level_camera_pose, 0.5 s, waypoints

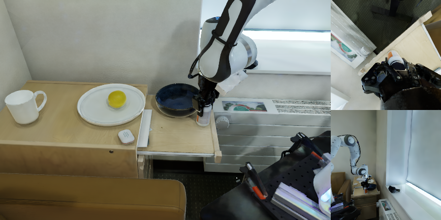R 151 610 740, 0 100 0, -72 0 -70, 51. Camera 829, 0 64 77, 100 0 0
R538653435500600500428500430051

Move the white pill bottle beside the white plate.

R537634435500600500429500430010
